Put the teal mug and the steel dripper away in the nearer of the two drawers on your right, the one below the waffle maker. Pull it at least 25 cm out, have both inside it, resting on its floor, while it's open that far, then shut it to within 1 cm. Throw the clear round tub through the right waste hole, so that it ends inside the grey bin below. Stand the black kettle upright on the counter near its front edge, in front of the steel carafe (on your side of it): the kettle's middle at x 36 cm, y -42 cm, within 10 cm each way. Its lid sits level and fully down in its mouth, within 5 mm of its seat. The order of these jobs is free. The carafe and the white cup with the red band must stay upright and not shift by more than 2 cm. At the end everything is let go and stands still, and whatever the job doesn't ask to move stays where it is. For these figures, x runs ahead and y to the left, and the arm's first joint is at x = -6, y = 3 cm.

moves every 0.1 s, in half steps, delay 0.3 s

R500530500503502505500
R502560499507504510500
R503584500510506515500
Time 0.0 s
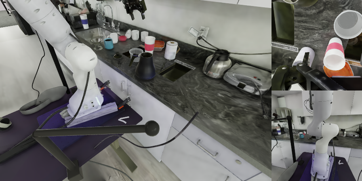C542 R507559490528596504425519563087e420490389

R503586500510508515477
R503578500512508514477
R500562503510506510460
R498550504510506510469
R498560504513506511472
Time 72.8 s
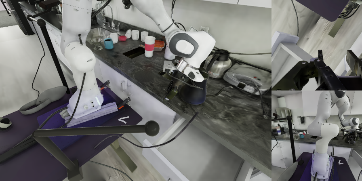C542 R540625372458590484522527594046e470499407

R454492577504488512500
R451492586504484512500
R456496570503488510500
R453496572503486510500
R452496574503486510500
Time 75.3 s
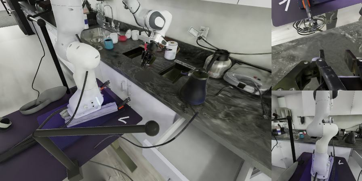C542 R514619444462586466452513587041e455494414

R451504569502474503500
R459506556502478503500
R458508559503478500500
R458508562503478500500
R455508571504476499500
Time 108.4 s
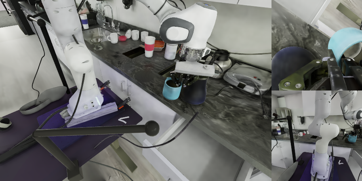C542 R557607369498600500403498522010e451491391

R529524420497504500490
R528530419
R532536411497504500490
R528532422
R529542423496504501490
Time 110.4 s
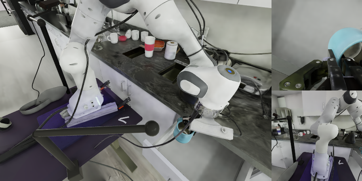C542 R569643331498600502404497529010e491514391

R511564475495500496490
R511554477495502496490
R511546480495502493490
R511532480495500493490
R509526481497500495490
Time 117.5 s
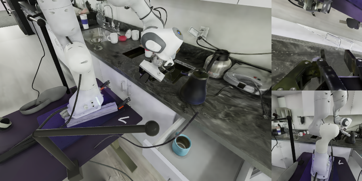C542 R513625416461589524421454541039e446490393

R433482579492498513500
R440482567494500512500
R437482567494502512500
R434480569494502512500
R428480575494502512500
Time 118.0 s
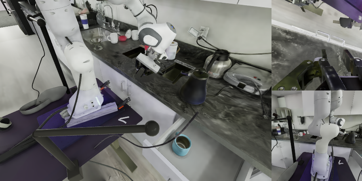C542 R507624430457589517420454539034e445490395

R436480562494502509500
R434480562494502509500
R433478565494504509500
R426478572494504509500
R436480558494504509500
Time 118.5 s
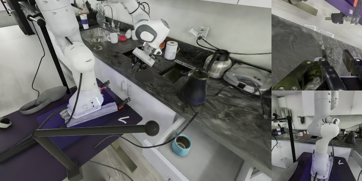C542 R499624443455588514420453537034e444490398

R436480558494504509500
R435480561494506509500
R432480570496506508500
R442480556495506506500
R442480560493506505500
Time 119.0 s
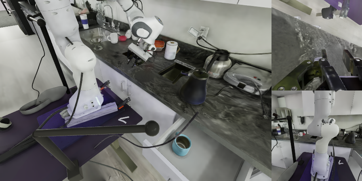C542 R491622456452587513421451537034e443490400

R443478565495506503500
R439478573496506505500
R448480559496506505500
R447480560496506505500
R445482564496508505500
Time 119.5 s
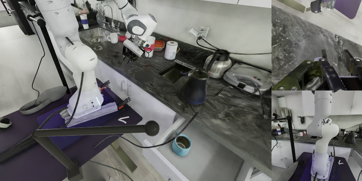C542 R482621468451586513422449537034e441490402

R439482573496508505500
R446484558493508505500
R445486561493508505500
R445486564495508506500
R439486573496508505500
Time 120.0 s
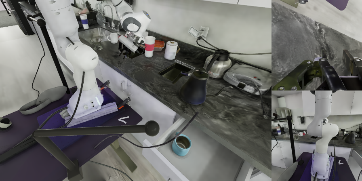C542 R473619481450585515423448537034e440490404

R448490559496506505500
R446490563496506505500
R444490567495508506500
R440490574495510506500
R447492560495508506500
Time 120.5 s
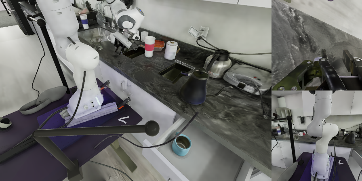C542 R465616493450585517423448538034e439490406

R445492561496508505500
R443492565496508505500
R437488574496508505500
R445490561496508505500
R445492564496508505500
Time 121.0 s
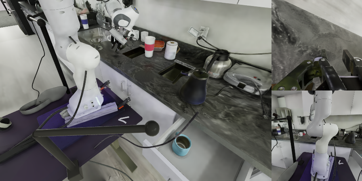C542 R457615505451585520425447539034e438490409

R441492566496508505500
R437490574496508505500
R445492561496508505500
R443494565496508505500
R441494566496508505500
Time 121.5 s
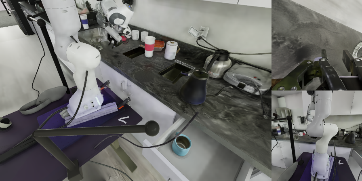C542 R448613517451584523425446540034e438491413

R436494575496508505500
R444494562496508505500
R440496564496508505500
R440496567496508505500
R436496572496508505500
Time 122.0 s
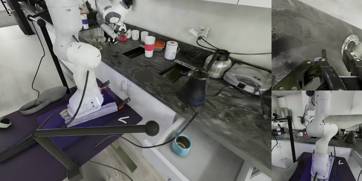C542 R439612529452584526426446540034e439492418

R444498562496508505500
R446502555496508505500
R453506548496506505500
R458506542496506505500
R461506538496506505500
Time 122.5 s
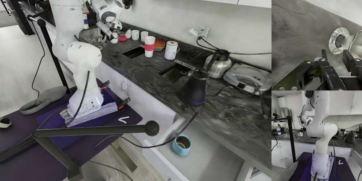C542 R430611541453584529427445541034e439494424

R465504530493506505500
R467504526493504505500
R471502521493504505500
R472502520495504503500
R473504517495504503500
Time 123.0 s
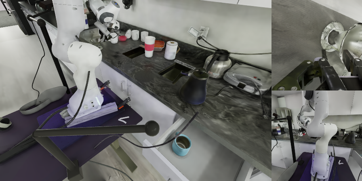C542 R425611548453583530428444542034e439496429

R473504517494504502500
R474504511494504502500
R479502508492502503500
R482502503492502503500
R486502500492502503500
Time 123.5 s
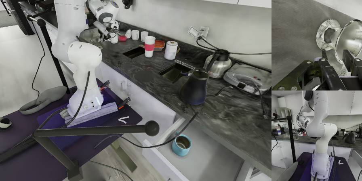C542 R423612551453583532429444542034e440498431

R486502498492502503500
R486502498492502503500
R488502496494500502500
R492502496
R497502495
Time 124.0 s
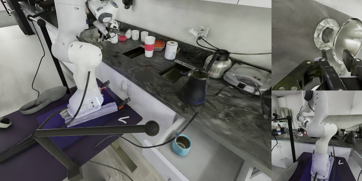C542 R422612552453582532430443543034e440498432

R501500494
R505500497
R503500498
hold
hold
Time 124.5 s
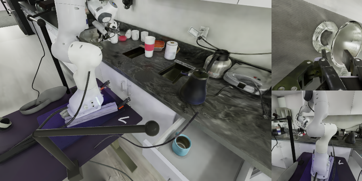C542 R420612552453583530430444545034e439498433

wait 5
R492514506
R483528510
R478536513
R482532516
R485530520
R488526521
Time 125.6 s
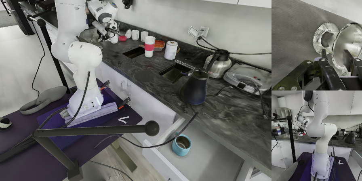C542 R419613551452583529430444545034e439499433

R489522520
R488520518
R490516517
R488516518
R488516518
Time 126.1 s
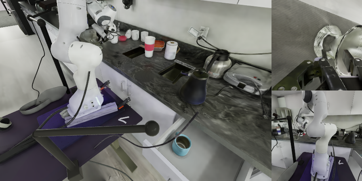C542 R417618553452583527430445545034e440501437

R487516516
R490512514
R492506513
R495502513
R496500512
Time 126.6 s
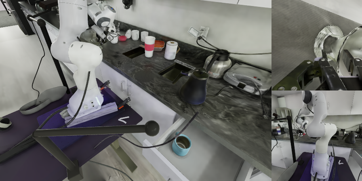C542 R416621554452584527430445545034e440502439

R495500511506502501466
R495502511504502499466
R496502508503502500469
R496502505503502500478
R500500503501502502487
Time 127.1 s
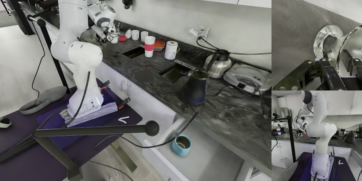C542 R415622554453584528429445545026e440502440

R503500500501500502492
R502500499501500502492
R502500499501498502492
hold
hold
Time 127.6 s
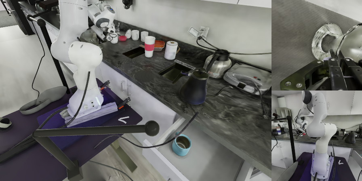C542 R414622555453583529430444545008e440503440

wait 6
R500492497
R500482497
R500470497
R500456497
R500438497
R501422494
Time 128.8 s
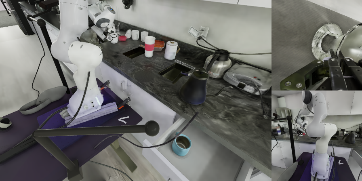C542 R415622556452583530430444544008e440503440

R501434492
R502450489
R502470486495504496492
R504482485495504496492
R504488485494502495492
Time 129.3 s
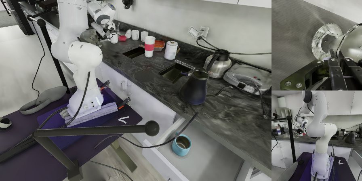C542 R414614557451581531431442542008e440501438

R504488485495502496492
R502488486495502496492
R504488488
R503492490
R503498493
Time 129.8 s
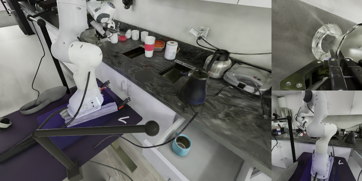C542 R414613557451582530430443543008e439500436

hold
R497504500
R497504502
R498502504
R499502506
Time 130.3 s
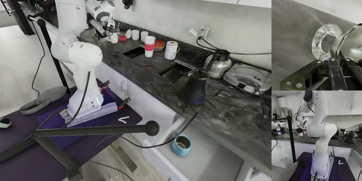C542 R415611555453583529430444545008e439499434

R501502504
R501502504
R501502504
R501500504
R501500504
R501500504
R501500504
R501500504
R501500504
R501500504
R521494485500504500492
R543488464
R561482444500508500492
R553482443
R552482429500504500492
R551484420498504501492
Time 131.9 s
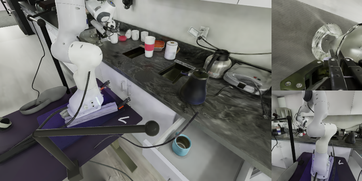C542 R418611554454583530430445546008e439499434

R555486412500504503492
R545488422
R547488420501504502492
R550490418501504502492
R554490413501506502492
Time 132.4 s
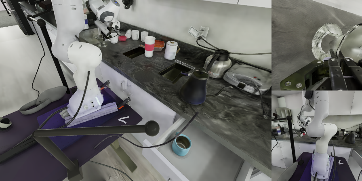C542 R430610545456585531432447551008e439495427

R542490424
R545490422502504503492
R547490420501506504492
R554492413501506504492
R541492427502504503492
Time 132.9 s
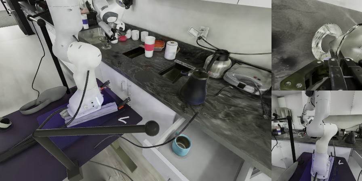C542 R441610534459585532434448555008e438492419

R543492426502506503492
R542492424502506503492
R549492416502508503492
R538492429502506503492
R540490425504506502492
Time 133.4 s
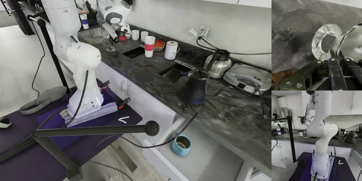C542 R451611523460586533438448559008e437491412

R542492424504506502492
R548492415502508503492
R537492427502506503492
R540492425502506503492
R542494421502506503492
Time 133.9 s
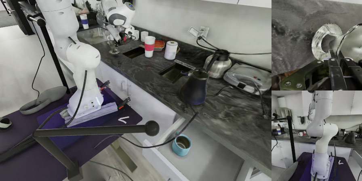C542 R462611512462586535442449563008e436490406

R549496414502508503492
R537496425501506502492
R538496422501506502492
R539494421501506502492
R544494413501508502492
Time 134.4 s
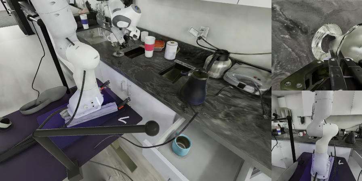C542 R472611501463585538448448568008e434489400

R536494426503506500492
R536494423503508500492
R535494421501510502492
R541496412502512503492
R530494425502508503492
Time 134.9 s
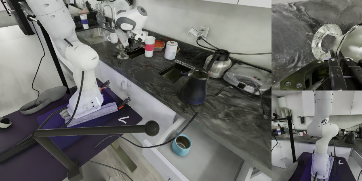C542 R482612489466585540454447572008e433489396

R531494422502510503492
R532494421502512503492
R536494413502514503492
R527494427504510502492
R526492425504512502492
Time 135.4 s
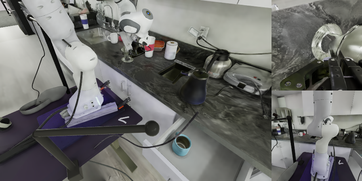C542 R491612477468584543462447576008e432489392

R526492423504514502492
R530492415504516502492
R522492428504512502492
R521492426505514504492
R523492422505516504492
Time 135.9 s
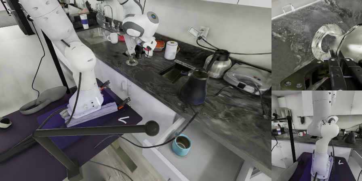C542 R499612464472584547472446580008e431489389

R528494414505520504492
R521494429505516504492
R520492427505518504492
R520492425505518504492
R524490417507522503492
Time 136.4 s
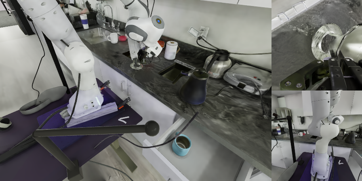C542 R507612450477583551485445582008e430489387

R517490431506518501492
R518488428506520501492
R518488426506522501492
R523488418507528503492
R515490435504522502492
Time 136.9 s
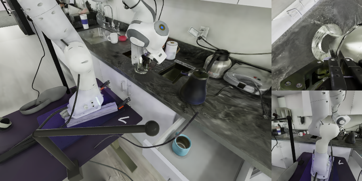C542 R514612437484582555498444583008e429490385

R516488432504524502492
R517488431504526502492
R522488423504530502492
R528486414506536501492
R530486410504540499492
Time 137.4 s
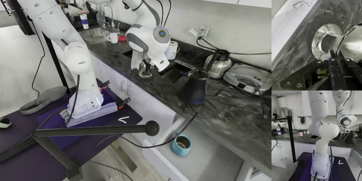C542 R520612423492580559512442581008e427490384

R528488422503536500492
R528488422502540499492
R531488419502542499492
R526488433503536498492
R528488429503540498492
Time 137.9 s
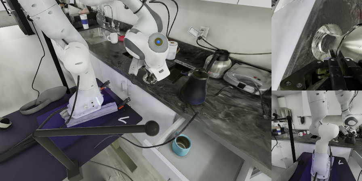C542 R525611408504579561530441575008e426490383

R531488426502546496492
R527488442502538496492
R527488437502542496492
R526490430501546494492
R521490446502536496492
